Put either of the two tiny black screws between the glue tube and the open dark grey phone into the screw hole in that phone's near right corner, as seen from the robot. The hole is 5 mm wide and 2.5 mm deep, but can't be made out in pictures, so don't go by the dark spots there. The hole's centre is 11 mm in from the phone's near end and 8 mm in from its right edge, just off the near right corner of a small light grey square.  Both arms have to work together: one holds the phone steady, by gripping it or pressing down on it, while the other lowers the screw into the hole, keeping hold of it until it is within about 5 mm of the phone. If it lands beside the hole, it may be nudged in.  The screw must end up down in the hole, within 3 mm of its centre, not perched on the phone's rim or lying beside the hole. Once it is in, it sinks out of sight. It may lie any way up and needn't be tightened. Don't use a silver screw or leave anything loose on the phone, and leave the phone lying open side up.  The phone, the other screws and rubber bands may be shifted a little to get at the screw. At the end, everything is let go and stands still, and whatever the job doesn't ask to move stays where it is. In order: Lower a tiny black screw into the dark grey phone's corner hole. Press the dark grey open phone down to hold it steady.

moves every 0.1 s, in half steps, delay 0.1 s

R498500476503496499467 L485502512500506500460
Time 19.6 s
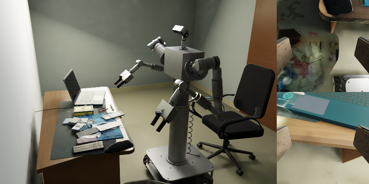C520 R449683796426562474465497594078e587661845 L525681588445581479467502595078e635676620

R498502459506492496467 L470502523500512500460
R492500414509482493483 L453502536499522497460
R491502382512474490495 L441504547499532497477
R487498364515466488500 L433504550499544497490
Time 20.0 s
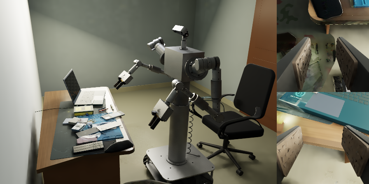C520 R449683778434568468453496588047e571670839 L516683595444582488482503598023e628677614

R486500361515462486500 L433504550499550497500
R485498359518458485500 L435502551499554497500
R485498359518456485500 L435502551499558497500
R485496359518454485500 L435502551499562497500
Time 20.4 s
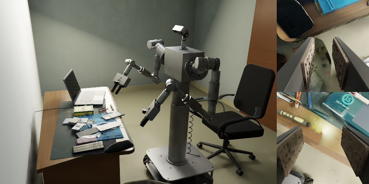C520 R448685750452578460431494572046e542679826 L504684605445583507517503599021e616677604

R487500359519454483500 L435502551499564497500
R484498360516458485500 L437502550499564496500
R484498360516462485500 L437502550499564496500
R484500360515468488500 L436500549499560497500
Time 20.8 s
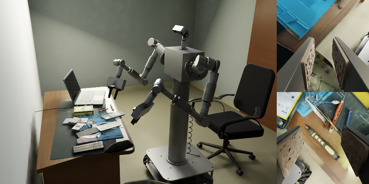C520 R445686716478589459409497541046e510674803 L489686617459585533565502576020e595672592

R485500359512472490500 L437500550499554497500
R486504361507480492500 L437502550499548497500
R485502363503488497500 L437502550499544497500
R488510368 L441502547498534499500
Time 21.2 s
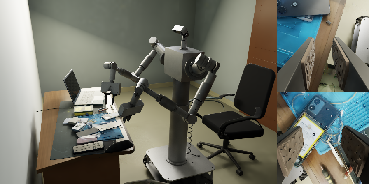C520 R444687686490592461404501526046e497661782 L476687627475586545588500548020e576665589

R489514371 L445502542498524499500
R501534415 L459502530500512500500
R509550457 L470500525
R507550486 L479500518
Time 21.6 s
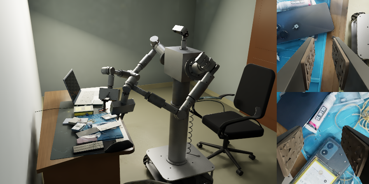C520 R445694665490592461403500525046e496654770 L467688633481586547592499539020e564660590

R503534497 L487504512
R498516506 L494502506
R495506509
R493502508
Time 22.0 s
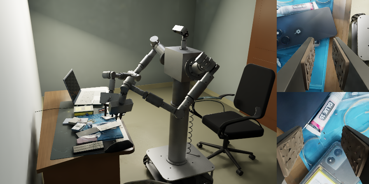C520 R446698664490592461403500525046e498654769 L465688635481586547592500538020e562659592

R493502508
R493502508
R496500505
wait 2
R501512503502500501466
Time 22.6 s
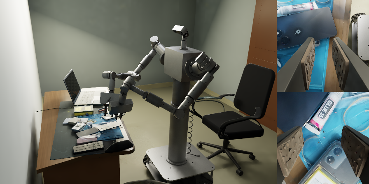C520 R446698665490592461403500525046e498655769 L465688635481586547592500538020e562659592

R503524503502500501466
R506530502500500500484
R506532502
R507526498
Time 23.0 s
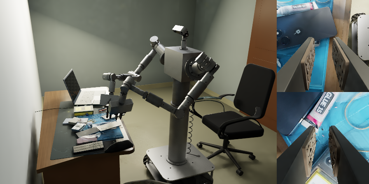C520 R446703665490592462403500526015e499656770 L465688635481586547592500538020e562659592

R507522498
R505516498
R504514499
R504508501
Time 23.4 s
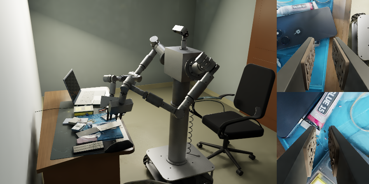C520 R446705664489591460403499525014e500657770 L465688635481586547592500538020e562659592

R501502503
R501502503
R503504503e510502495
R503504503e510502495
R503504503
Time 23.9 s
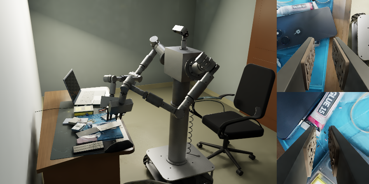C520 R446705664488591460403499525014e501657770 L465688635481586547592500538020e562659592

R503504503
R503504503
R501504503
R503504503
R503504503
R501504503
R503504503
R503504503
R501504503
R501494503
R503484503
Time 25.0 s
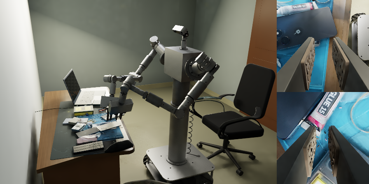C520 R446705664489591461403499525014e500657770 L465688635481586547592500538020e562659592

R502466505501488498500
R499448504501474498500
R489448507500456500512
R484452509500442500512
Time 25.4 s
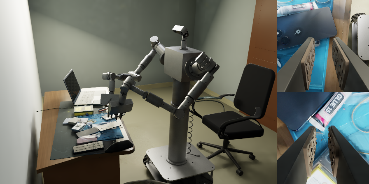C520 R448699665496592461401500510018e497654769 L465688635481586547592500538020e562659592

R488484509500448500500
R495506502498456499500
R500516500498476499500
R505516498
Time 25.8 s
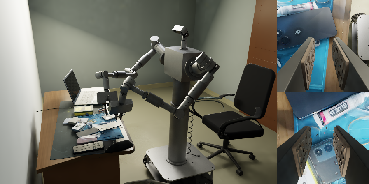C520 R446698667510592462403500474026e490648769 L465688635481586547592500538020e562659592

R506514496
R505512498
R503506499
Re509500493
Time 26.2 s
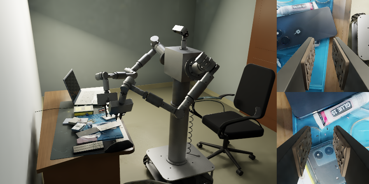C520 R446699666510592462403500475026e490648768 L465688635481586547592500538020e562659592

Re507500492
hold
hold
hold
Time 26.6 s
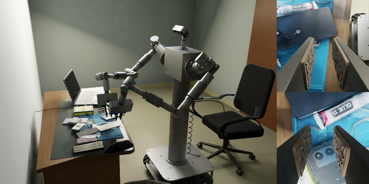C520 R446700666510592462403499474026e491648768 L465688635481586547592500538020e562659592

R504510499500500500485
R510520497500500500485
R512526496500500500493
R512528496
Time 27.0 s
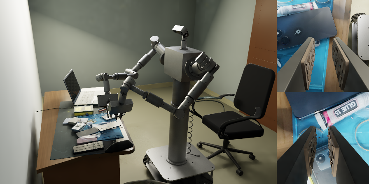C520 R448702666510592461403500475013e492649768 L465688635481586547592500538020e562659592

R510526497
R508520496
R505514498
R505510498
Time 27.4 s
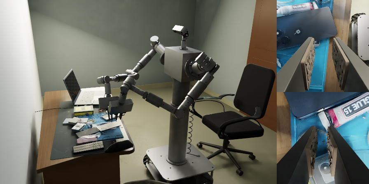C520 R450707665510592462403500475011e494651768 L465688635481586547592500538020e562659592

R503504499
R500498500
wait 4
R499500497
R498500493
R499500496
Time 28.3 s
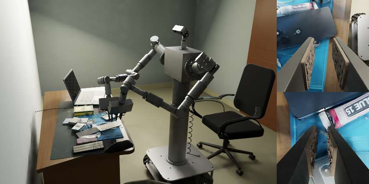C520 R450707665510592462403499475011e494651768 L465688635481586547592500538020e562659592

hold
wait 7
R500478500
R500458500
R506454532
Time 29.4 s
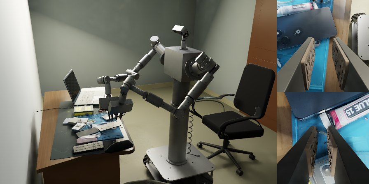C520 R450705665510592462403500474011e494651768 L465688635481586547592500538020e562659592

R514454562
R512476566
R509496557
R506504532
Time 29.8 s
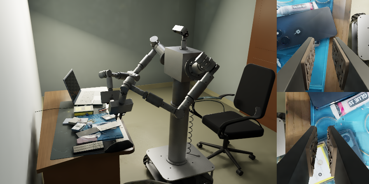C520 R453697675510592462403499474011e495656773 L465688635481586547592500538020e562659592

R501502509
hold
hold
hold
R493490485500500500514
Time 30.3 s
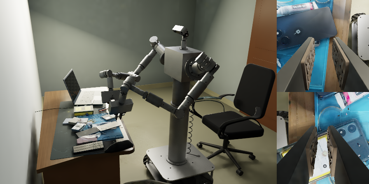C520 R453698678510592462403500474011e496657775 L465688635481586547592500538020e562659592

R483480471500500500514
R470484453
R461492442
R481508459
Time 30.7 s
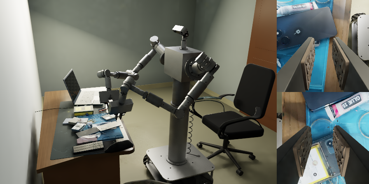C520 R449696670510592462403500474025e493652771 L465688635481586547592500538020e562659592

R500524481
R509528493
R508522496
R503510499
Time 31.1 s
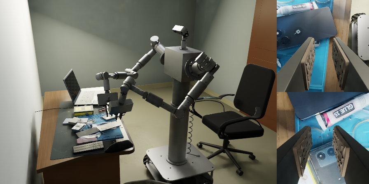C520 R448699666510592462403500474025e492649768 L465688635481586547592500538020e562659592

hold
hold
hold
R503512497500500500487
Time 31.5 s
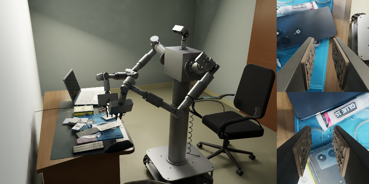C520 R448700666510592462403500474025e492649768 L465688635481586547592500538020e562659592

R506520496500500500487
R508524496500500500494
R508526496
R506524496
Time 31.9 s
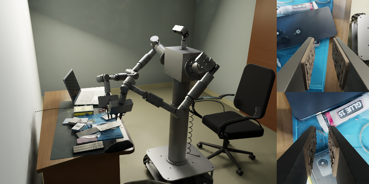C520 R449704665510592461403499475014e493650768 L465688635481586547592500538020e562659592

R506518496
R505512498
R503510499
R500504500
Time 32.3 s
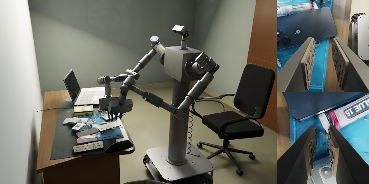C520 R450707664510592461403500475013e494651768 L465688635481586547592500538020e562659592

R500498500
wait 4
R500500500500500500493
R500500500500500500493
hold
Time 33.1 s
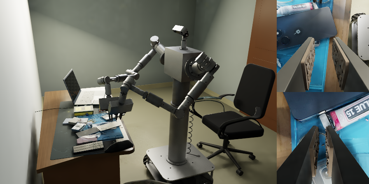C520 R450707664510592461403500475006e494651768 L465688635481586547592500538020e562659592

hold
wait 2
R500478500
R499458502
R506450532
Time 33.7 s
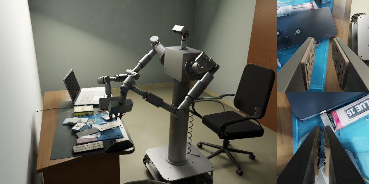C520 R450705665510592462403500474003e494651768 L465688635481586547592500538020e562659592

R509448558
R509474563
R508494554
R506502530
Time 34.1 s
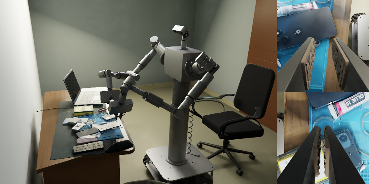C520 R452697674509592461403499474003e495655773 L465688635481586547592500538020e562659592

R503502510
hold
hold
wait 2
R492490487502496501522
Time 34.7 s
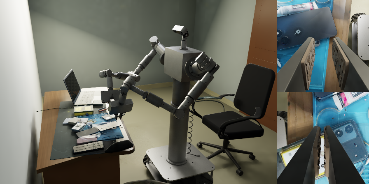C520 R452697677510592462403500474003e495656774 L465688635481586547592500538020e562659592

R482482472504492501522
R474488454504490501507
R471496445504488501500
R486512463504492501500
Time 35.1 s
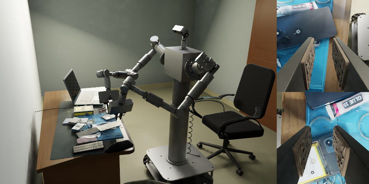C520 R448697669512593466406500467025e491650769 L465688635481586547592500538020e562659592

R502524484
R508524494
R508520496
R503510497
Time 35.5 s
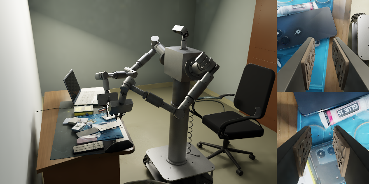C520 R448699667512593466406500467025e490646766 L465688635481586547592500538020e562659592

hold
hold
hold
hold
R503510499500500500487
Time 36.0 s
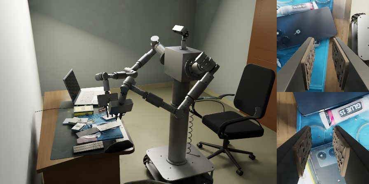C520 R448700667512593466406500467025e490646766 L465688635481586547592500538020e562659592

R505520498500500500487
R508524496500500500494
R508524496
R508520496
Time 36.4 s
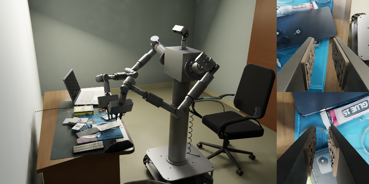C520 R449704666512593466406499467014e491647766 L465688635481586547592500538020e562659592

R507518498
R505514498
R503510499
R500502500
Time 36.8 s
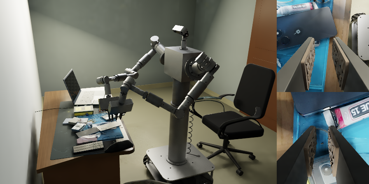C520 R450707665512593466406500467013e492648766 L465688635481586547592500538020e562659592

R501498498
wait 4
R500500500500500500493
R500498500500500500493
hold
